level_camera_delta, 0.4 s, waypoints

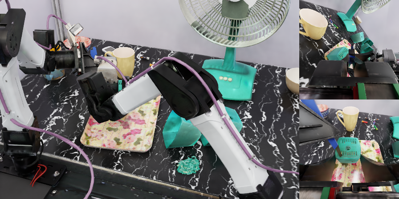R -122 642 863, 7 25 97, 100 0 -7, 83. L -152 575 907, 93 15 33, 35 -60 -72, 11. Camera 714, 0 61 79, 100 0 0

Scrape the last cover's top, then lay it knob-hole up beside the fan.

R500500500500500500459 L492511522504491503489
